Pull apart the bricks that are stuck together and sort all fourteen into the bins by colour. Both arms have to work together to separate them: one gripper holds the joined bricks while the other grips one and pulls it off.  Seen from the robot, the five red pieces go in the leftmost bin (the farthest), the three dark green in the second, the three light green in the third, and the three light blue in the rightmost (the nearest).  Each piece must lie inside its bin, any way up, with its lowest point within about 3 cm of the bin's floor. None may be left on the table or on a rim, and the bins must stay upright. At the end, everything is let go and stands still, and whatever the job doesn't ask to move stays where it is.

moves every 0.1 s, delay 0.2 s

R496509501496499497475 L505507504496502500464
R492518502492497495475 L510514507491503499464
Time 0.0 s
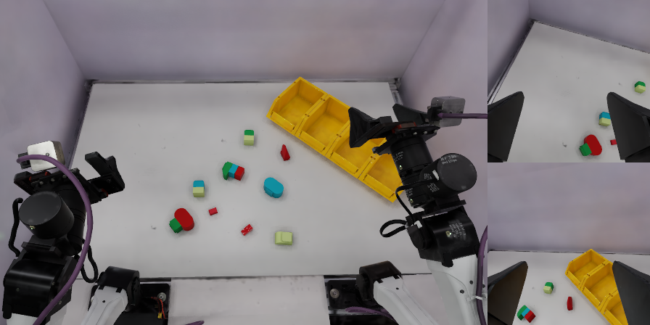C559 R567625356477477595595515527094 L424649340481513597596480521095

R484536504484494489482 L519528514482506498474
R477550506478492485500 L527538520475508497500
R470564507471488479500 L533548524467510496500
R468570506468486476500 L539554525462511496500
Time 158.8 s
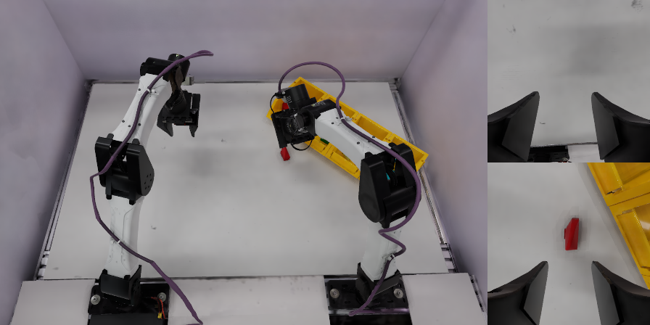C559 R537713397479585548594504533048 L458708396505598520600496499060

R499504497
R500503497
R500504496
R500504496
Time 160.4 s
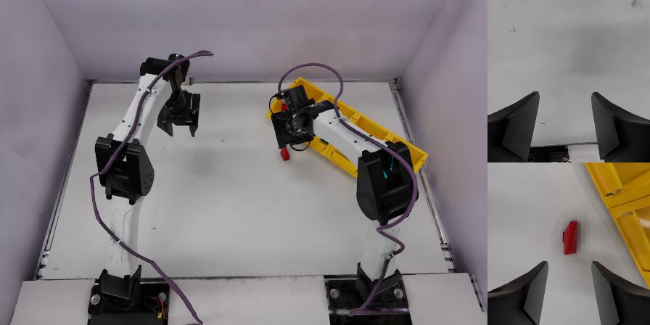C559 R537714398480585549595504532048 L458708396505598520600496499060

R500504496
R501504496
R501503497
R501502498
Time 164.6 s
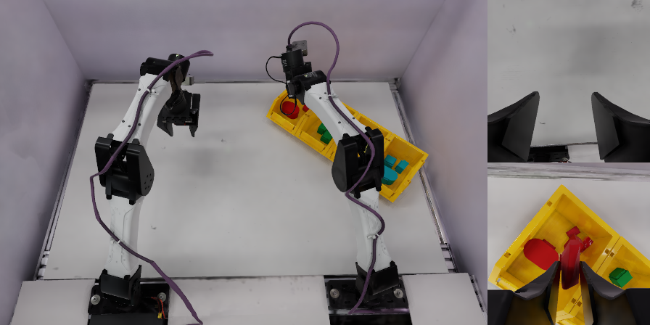C559 R549702439518560578597476497020 L458708396505598520600496499060

R508493503
R508493503
R508493503
R508493503
R507493503
R506493503
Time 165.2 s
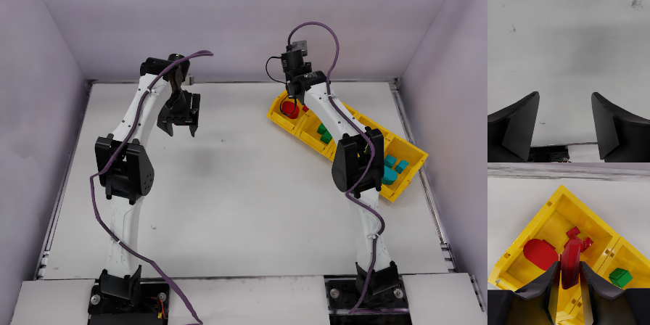C559 R549702439518560578597476496020 L458708396505598520600496499060

R504494503
R502494503
R501494503
R501494502
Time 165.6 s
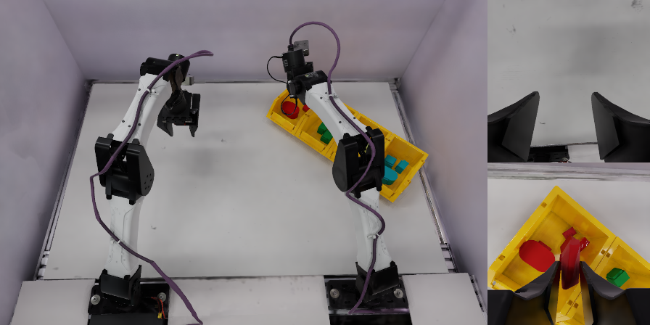C559 R551702440519559578597475495020 L458708396505598520600496499060

R501494502
R501495502
R501495502
R501495502
R501495502
R501495502
R501495502
R501495502
R501497501
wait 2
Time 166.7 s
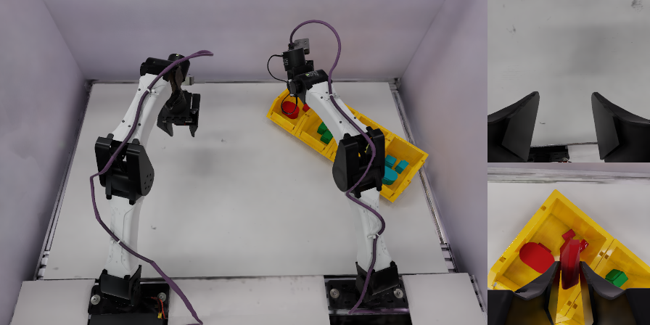C559 R551700440519558579597475494020 L458708396505598520600496499060

hold
R495495509505494506490
R491488519511489511490
R491499524513485514490
R492505524513484515490
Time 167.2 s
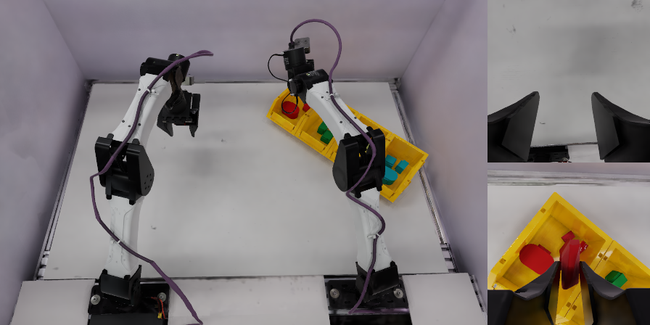C559 R551700441518557580597476495020 L458708396505598520600496499060

R492517522510486512490
R490529521507489509490
R487522520506492507490
R487526518504494505490
